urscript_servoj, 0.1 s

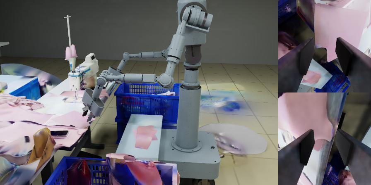R joints 130 -102 -94 -52 -9 57 92, 633 -121 367, 50 8 -86, -85 -13 -50, 41. L joints -111 -66 104 -77 -42 60 -59, 622 494 392, 42 -28 -86, 71 -49 50, 40. Base. Head 0 47. Camera 124 1910 1088, 11 -93 -34, -99 -12 0
servoj([2.2725, -1.7875, -1.6348, -0.9074, -0.1523, 1.0011, 1.6015]) # right
rq_move(137) # right
servoj([-1.9331, -1.1470, 1.8201, -1.3462, -0.7254, 1.0556, -1.0269]) # left
rq_move(140) # left
set_base([0.000, 0.000, 0.0000])
set_head([-0.0001, 0.8164])

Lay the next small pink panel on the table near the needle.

rq_move(140) # right
servoj([-1.9336, -1.1513, 1.8232, -1.3062, -0.7288, 1.0310, -1.0054]) # left
rq_move(139) # left
set_base([0.000, 0.000, 0.0002])
